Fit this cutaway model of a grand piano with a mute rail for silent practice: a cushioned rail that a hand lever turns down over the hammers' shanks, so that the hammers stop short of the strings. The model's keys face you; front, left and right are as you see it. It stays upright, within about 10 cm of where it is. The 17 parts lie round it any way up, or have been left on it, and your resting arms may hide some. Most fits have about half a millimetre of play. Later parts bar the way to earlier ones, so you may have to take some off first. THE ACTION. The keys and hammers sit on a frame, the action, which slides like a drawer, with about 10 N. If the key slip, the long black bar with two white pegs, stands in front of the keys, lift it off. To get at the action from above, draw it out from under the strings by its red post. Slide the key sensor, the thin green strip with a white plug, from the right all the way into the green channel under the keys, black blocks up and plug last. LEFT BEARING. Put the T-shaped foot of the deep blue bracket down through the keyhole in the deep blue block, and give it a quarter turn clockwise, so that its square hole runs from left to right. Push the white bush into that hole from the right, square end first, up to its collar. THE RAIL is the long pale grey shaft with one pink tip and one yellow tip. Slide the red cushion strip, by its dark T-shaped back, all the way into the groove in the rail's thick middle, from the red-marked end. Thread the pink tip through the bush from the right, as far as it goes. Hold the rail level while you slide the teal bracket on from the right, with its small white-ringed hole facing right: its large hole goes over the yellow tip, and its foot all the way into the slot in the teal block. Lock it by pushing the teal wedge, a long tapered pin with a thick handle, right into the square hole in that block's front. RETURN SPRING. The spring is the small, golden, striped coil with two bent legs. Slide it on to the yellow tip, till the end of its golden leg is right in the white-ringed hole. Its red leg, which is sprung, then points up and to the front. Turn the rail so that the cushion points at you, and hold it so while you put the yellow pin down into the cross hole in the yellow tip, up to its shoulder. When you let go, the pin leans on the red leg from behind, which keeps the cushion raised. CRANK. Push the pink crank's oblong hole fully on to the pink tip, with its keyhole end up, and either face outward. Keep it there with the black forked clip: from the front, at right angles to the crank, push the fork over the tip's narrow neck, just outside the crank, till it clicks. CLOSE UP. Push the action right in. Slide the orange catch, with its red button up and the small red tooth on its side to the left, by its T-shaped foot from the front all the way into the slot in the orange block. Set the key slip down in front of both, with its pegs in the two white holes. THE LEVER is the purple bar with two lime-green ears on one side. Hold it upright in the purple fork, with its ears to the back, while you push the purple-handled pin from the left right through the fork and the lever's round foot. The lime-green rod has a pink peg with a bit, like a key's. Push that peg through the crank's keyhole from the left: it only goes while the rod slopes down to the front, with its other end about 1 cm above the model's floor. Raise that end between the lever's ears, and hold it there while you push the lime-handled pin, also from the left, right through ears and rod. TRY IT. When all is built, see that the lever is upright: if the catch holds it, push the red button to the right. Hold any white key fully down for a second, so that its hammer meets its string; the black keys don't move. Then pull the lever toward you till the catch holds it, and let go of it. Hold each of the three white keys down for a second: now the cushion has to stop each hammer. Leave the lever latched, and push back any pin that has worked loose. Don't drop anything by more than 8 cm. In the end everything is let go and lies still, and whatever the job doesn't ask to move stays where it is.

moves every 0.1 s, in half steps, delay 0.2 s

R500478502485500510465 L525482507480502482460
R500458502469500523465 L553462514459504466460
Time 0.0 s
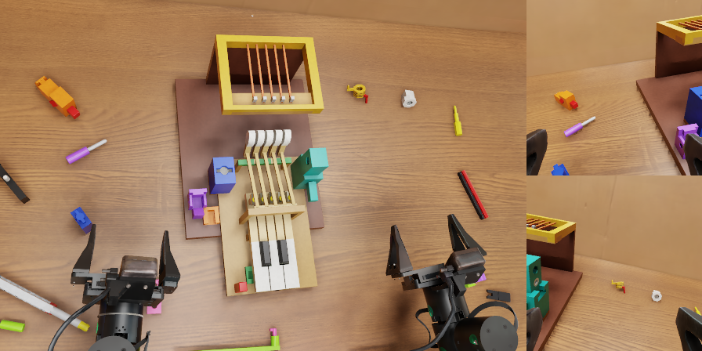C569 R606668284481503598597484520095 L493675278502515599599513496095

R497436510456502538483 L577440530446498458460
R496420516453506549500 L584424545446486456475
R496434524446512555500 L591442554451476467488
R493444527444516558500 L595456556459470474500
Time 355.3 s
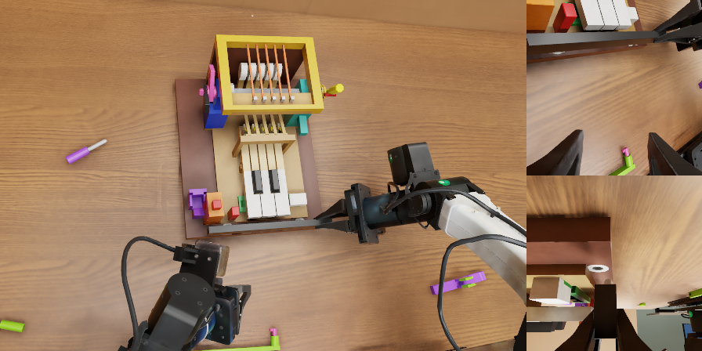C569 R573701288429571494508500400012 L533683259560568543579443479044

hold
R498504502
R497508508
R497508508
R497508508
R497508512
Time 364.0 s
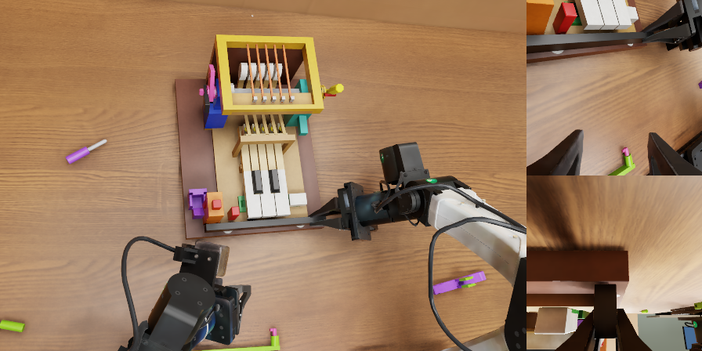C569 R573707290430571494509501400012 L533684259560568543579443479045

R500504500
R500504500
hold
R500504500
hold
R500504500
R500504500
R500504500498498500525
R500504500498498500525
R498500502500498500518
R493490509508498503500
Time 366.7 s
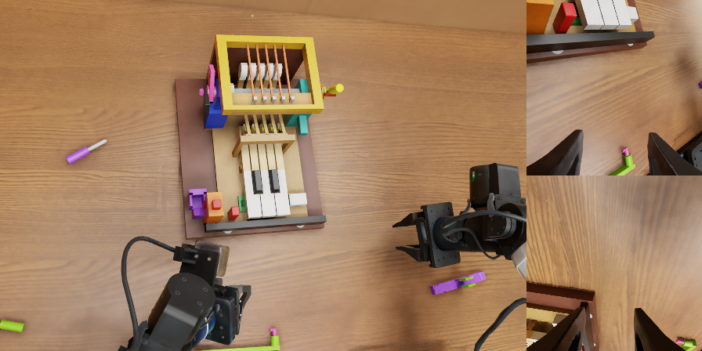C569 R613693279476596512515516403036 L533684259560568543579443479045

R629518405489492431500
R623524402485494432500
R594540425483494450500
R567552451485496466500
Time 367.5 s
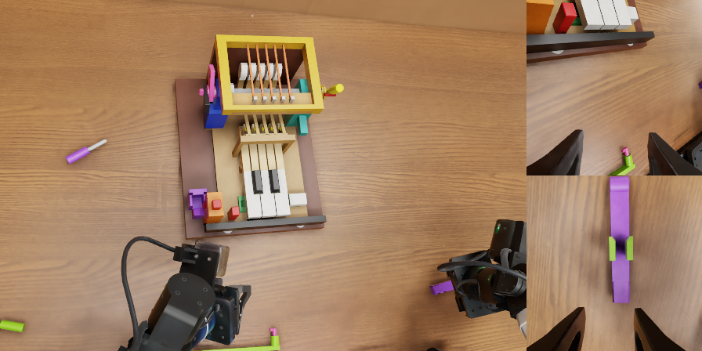C569 R641701262524597510523504403036 L533684259560568543579443479045

R502514484494500499500
R502512484
R502512484
R501510486
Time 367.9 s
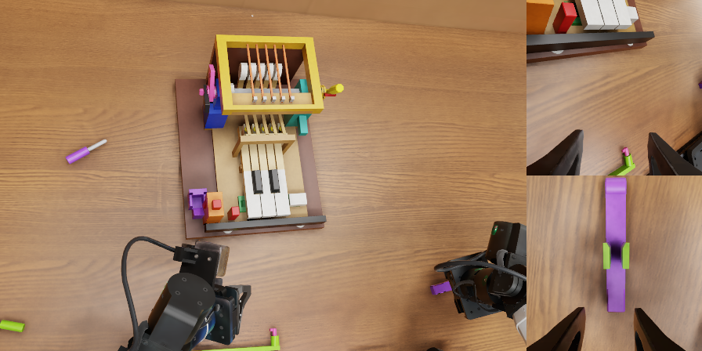C569 R642703261524597509525502403036 L533684259560568543579443479045

R501508490
R501504494
R500504496
hold
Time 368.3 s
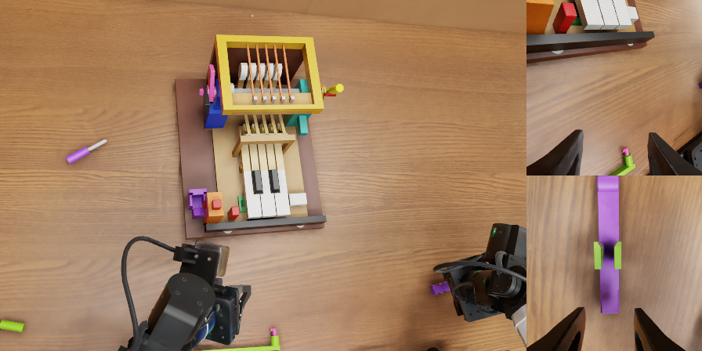C569 R642704260525597507524501403036 L533684259560568543579443479045

hold
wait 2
R504510502500500500516
R508522503500500498516
R508530501498500500507
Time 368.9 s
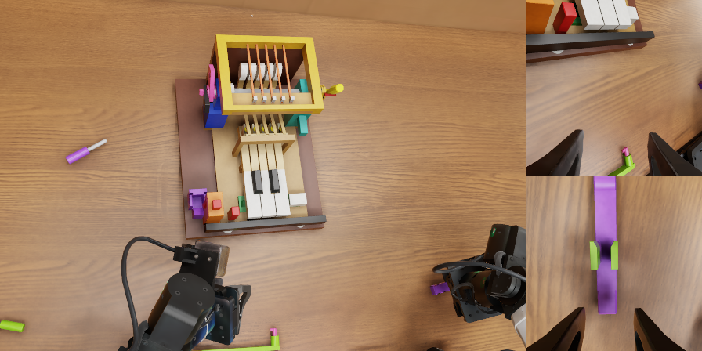C569 R642705260525597507524500403040 L533684259560568543579443479045

R508532499
R510530499
R510530499498498498500
R508530501
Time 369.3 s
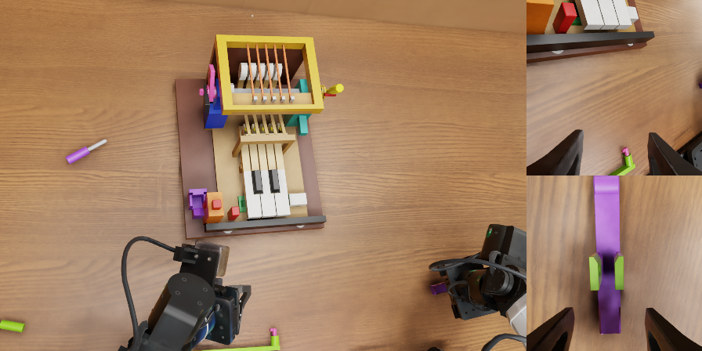C569 R644710261526596507523501403051 L533684259560568543579443479045

R508532499
R506520497
R500508496
hold
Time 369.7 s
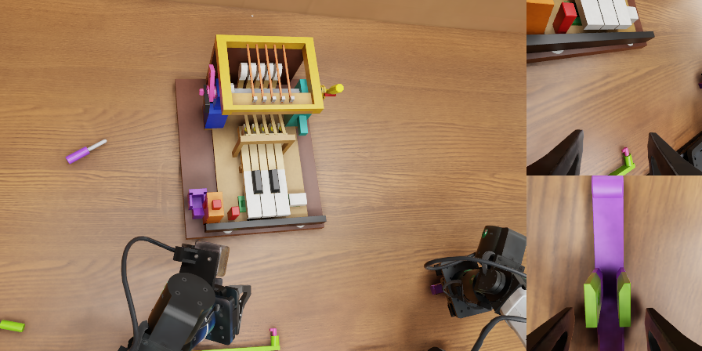C569 R646715261526596507523500403051 L533684259560568543579443479045

hold
R500500502500500500460
R500500502500500500460
R500500502500500500469
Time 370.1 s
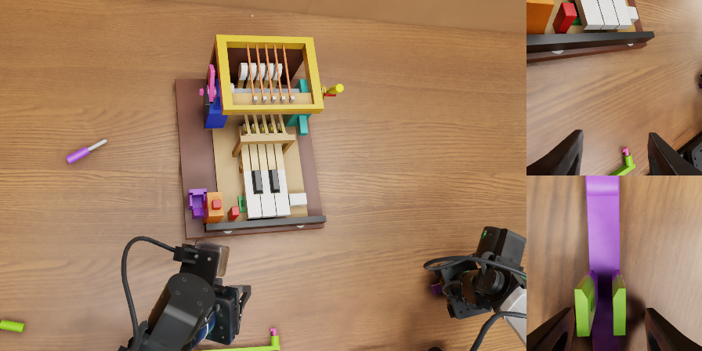C569 R646715260526596506523500403041 L533684259560568543579443479045

R500500502500500500482
R500500502500500500482
R500500502500500500482
hold
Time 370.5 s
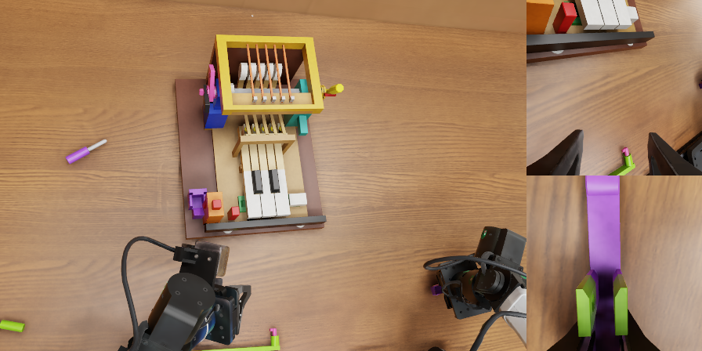C569 R646716260526596506523500403018 L533684259560568543579443479045

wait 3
R498454522508492499490 L511480511519520508508
R495410546514484499490 L520458522538540518508
R466392577520460504490 L527444529558556526500
R437396604523438512490 L531430533570564527500
R402418588516424522490 L531432527575568530500
R388430575511418525490 L532436523575570532500
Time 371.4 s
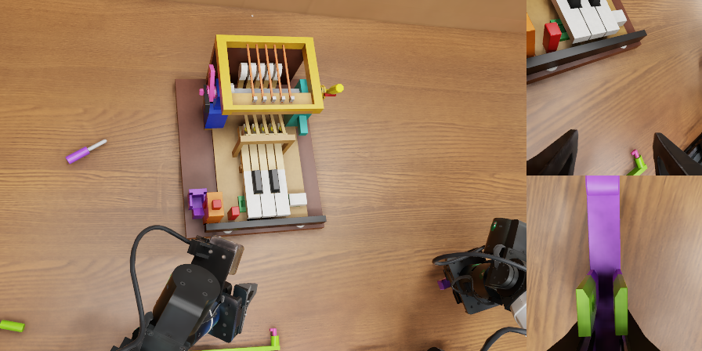C569 R643705265525596510534501406018 L535681262561567542579455458052

R379428566511416527490 L532436521577570532500
R373422559513414528490 L532436521579568532500
R368416547515414528490 L532436519581568533500
R364412536517414528490 L530436519581566533500
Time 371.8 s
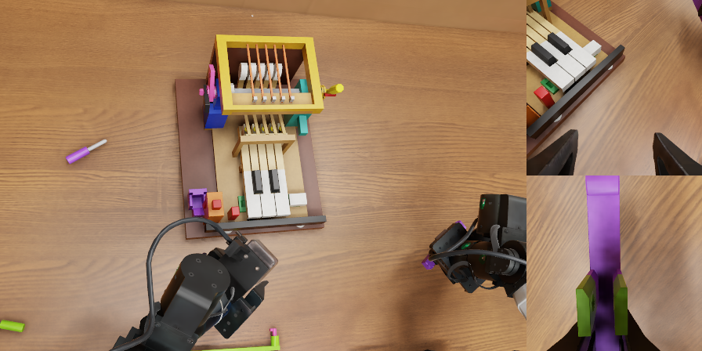C569 R627695275508598518569508428018 L538674265565563543564486425052

R361406522517414528490 L530436519581566533500
R360402512517416530490 L530434517583566531500
R362400496517416532490 L532434517585564531500
R363400484517416532490 L533434515585564531500
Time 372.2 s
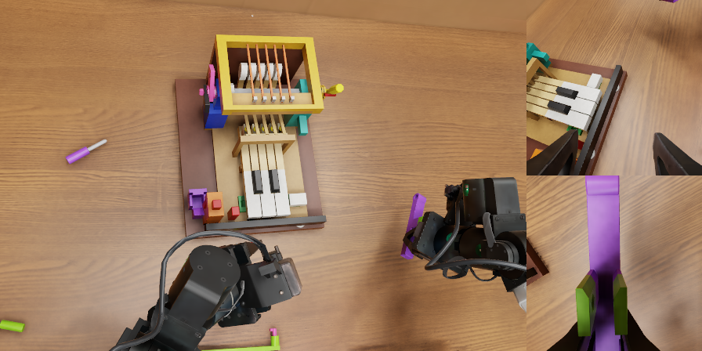C569 R608684279489597521591518464018 L542668268569558544537524410052

R367398466517416534490 L533436513585562533500
R370396456517416534490 L533436513585560531500
R387404450515424534490 L533436515587558531500
R401410447513432531490 L533436515587558531500
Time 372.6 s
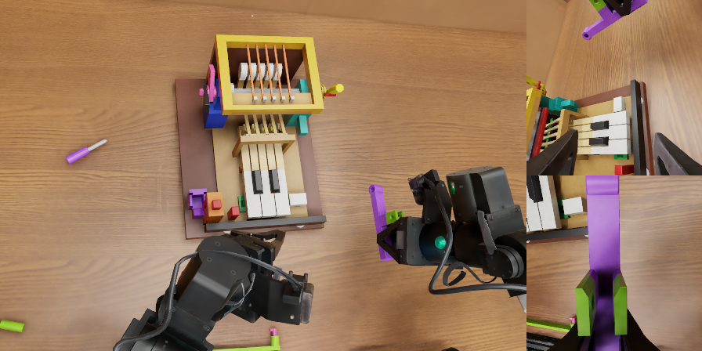C569 R588671276469594516595530505018 L546662270573553543503560420052

R433434463509454525490 L538440518589556531500
R458454480508472519490 L544442521589554529500
R475470487505486515490 L554460524572542522500
R479472490503490512490 L562478527553532516500
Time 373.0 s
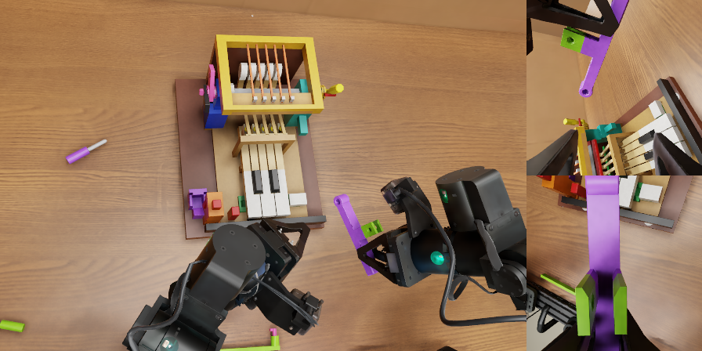C569 R576661270456589509586539535018 L552656273577548542470586458052

R481472490503490512490 L552492523531518511500
R481472490503492512490 L540494524519506506500
R485478492503494510490 L522482520514500501500
R491486493501496506490 L510476515510498499500
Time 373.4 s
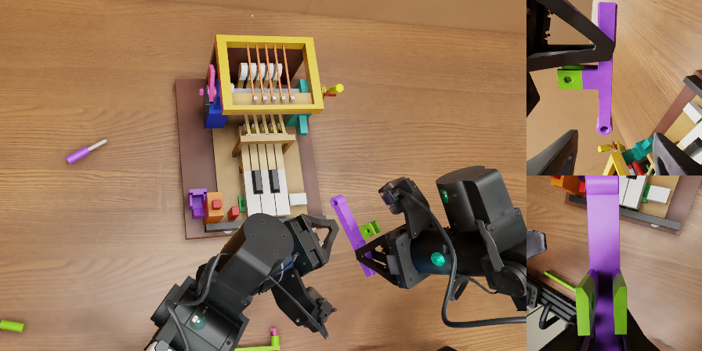C569 R575660269454589508584540537018 L560657276580546539460589479052

R496490496 L507472513510498497500
R498492498 L507470511510500497500
R500494498 L507472509508500497500
L505474509508500497500
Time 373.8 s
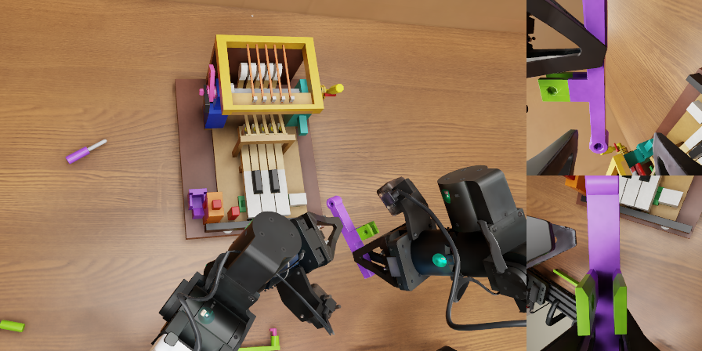C569 R574658268451587507582543539018 L561658277579546540459589480052

L505480507506500497500
L504488504
L502494502
hold
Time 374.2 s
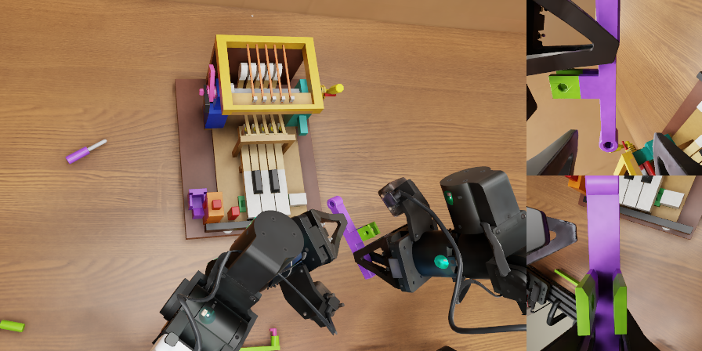C569 R574658268451587508581543539018 L562655278580543542460590483052

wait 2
L502500500
L506500501
L508500501498502500500
L510502501
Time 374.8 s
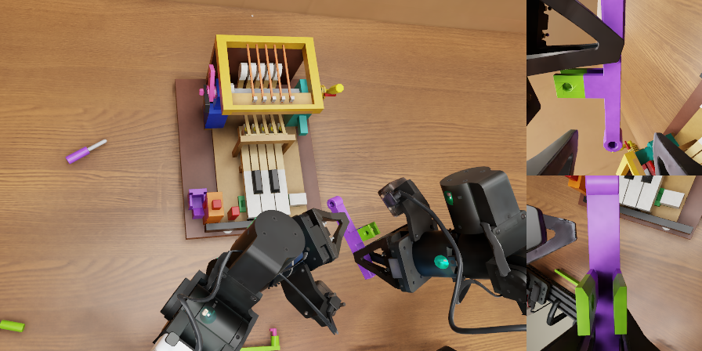C569 R574658268451587508581543539018 L563655278580543542460590484052

L514506505
L519510506
L521512510
L519512510
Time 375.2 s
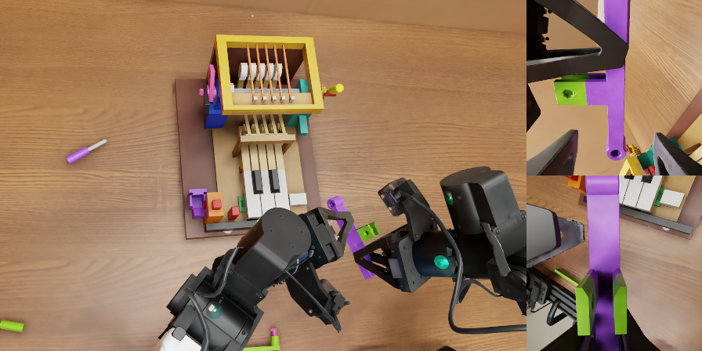C569 R574658268451587508581543539018 L565655279581543541460590485052

L515510510
L513508507
L513508507494498497500
L513508507494496497500
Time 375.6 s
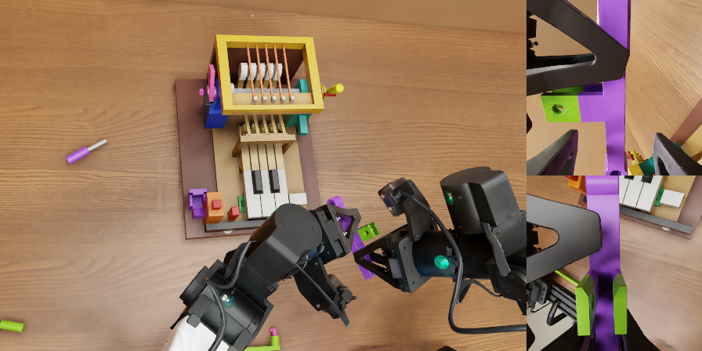C569 R574658268451587508582543539018 L568657280581543540459590485052

L510508505494496497500
L506504503
hold
hold
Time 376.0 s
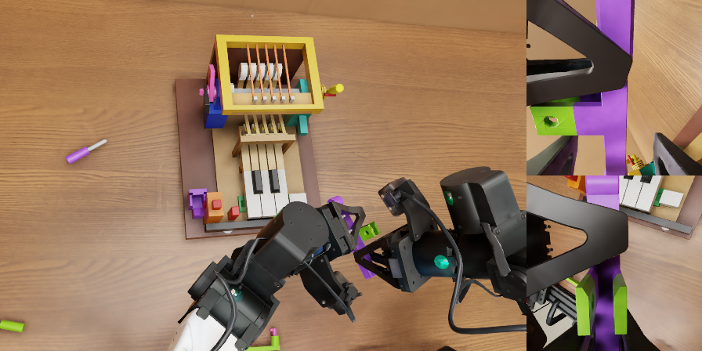C569 R574658268451587508582542539018 L570658281581543541460590485052

hold
hold
L500502500496500498460
L500502500498500500460
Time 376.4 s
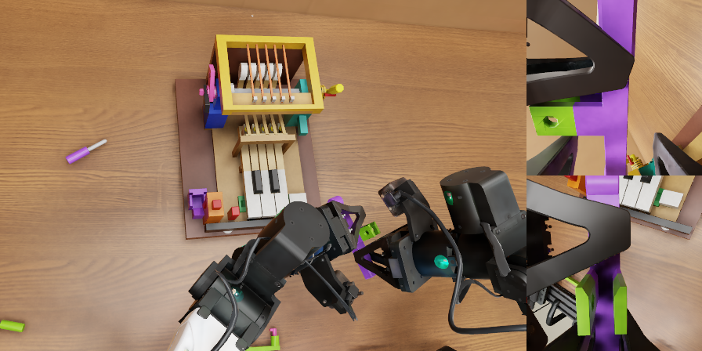C569 R574658268451587508582542539018 L570658282581543541460590484052

L500502500498500500470
L500500498500500500487
L500500498500500500488
L498500498500500500488
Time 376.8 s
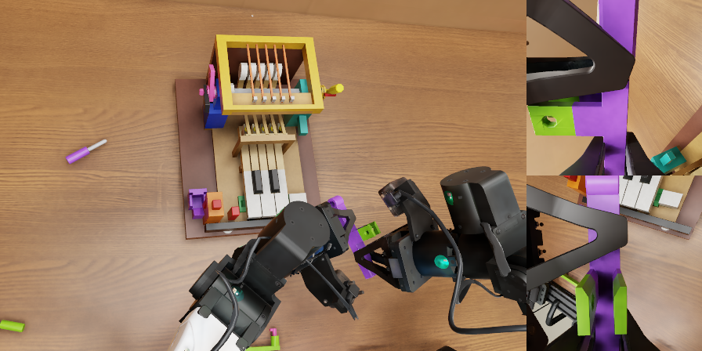C569 R574658268451587508582542539018 L570658282580543541460590483013

L500500498
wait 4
R500500500500500502533
R500500500500500502533
R500502500500500500524
hold
hold
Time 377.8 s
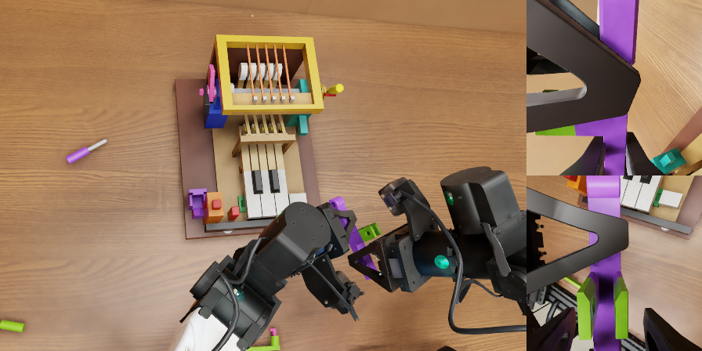C569 R574658268451587508582542539050 L571658281581543541460590483013

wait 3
R516472498
R533444495
R534406506506500503500
R528388519512498503500
R495398548520490498500
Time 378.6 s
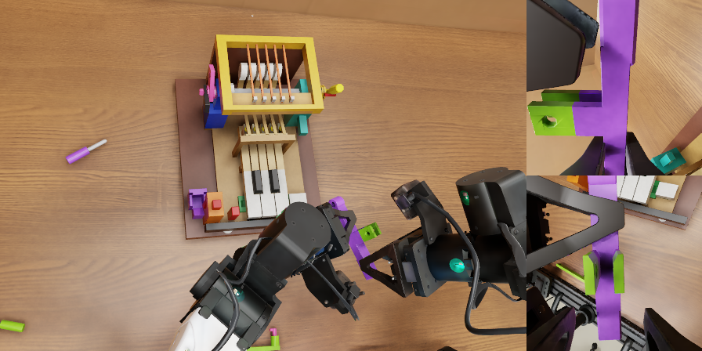C569 R577652266452587507583542537050 L571658281581543541460590483013

R464412571529484495500
R441436584529482489500
R433452582530484483500
R425472579530488481500 L494534483471504491490
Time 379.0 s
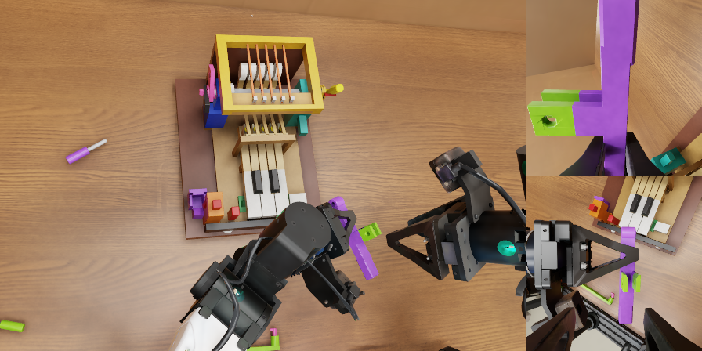C569 R573631275449584518579538548050 L571658281581543541460590483013

R424488577530492483500 L487566467443506484490
R441518562520500486500 L485578452420508476490
R463544548509504489500 L488570444409510470490
R483552532501506490500 L487550450405506468490
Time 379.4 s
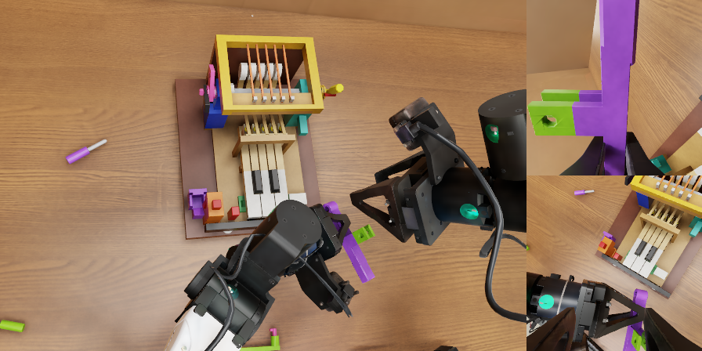C569 R560626285450583525575527560050 L569663280582545535464589471013

R490558521495506487500 L480540456403502468490
R495544512497506490500 L468524483407486470490
R499532508497504492500 L457516506410472473490
R505526507497504492500 L446500537420458476490
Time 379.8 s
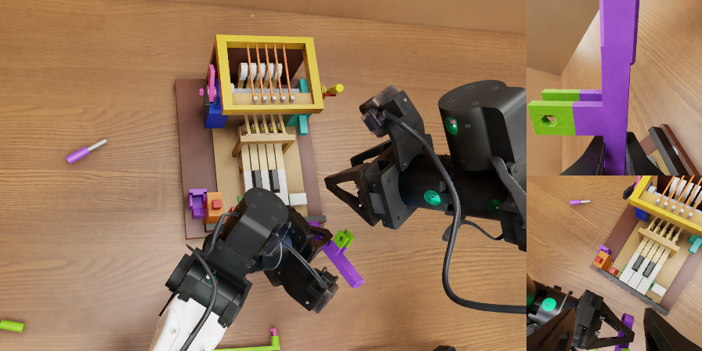C569 R556630290451582529576524561050 L565669276588543518478573436013

R506520505499504494500 L436492556426448478490
R506520505497504494500 L424494571434438481490
R506518505497504494500 L417494578440430482490
R506512503499504494500 L407488583446424482490
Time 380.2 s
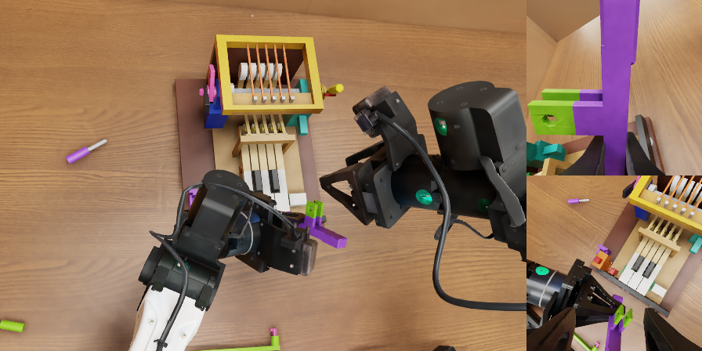C569 R555632290452583529577523560050 L553669284587541527509542410013

R504512502 L399482584452420481490
R502510500 L391474583458418480490
R500506500 L385470579462418476490
R498504500 L378468572467416472490
